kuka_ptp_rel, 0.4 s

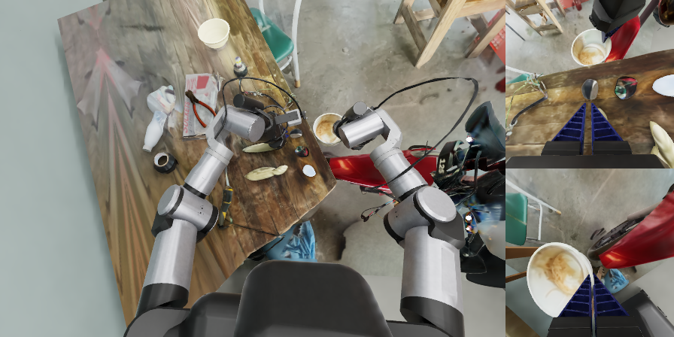R joints -72 -33 54 -43 -60 61 -23, 591 -224 -58, 40 -5 -92, -63 -75 -23, 5. L joints -72 21 -31 -50 62 67 139, 572 -11 29, 30 -49 -82, -95 -25 -20, 12. Camera 150 1 862, 33 12 -94, 4 -99 -11

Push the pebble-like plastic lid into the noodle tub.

R: GRIP(1.2)
L: PTP_REL {A1 0.07, A2 0.24, A3 -1.85, A4 0.86, A5 1.28, A6 -1.59, A7 0.34}
L: GRIP(11.3)
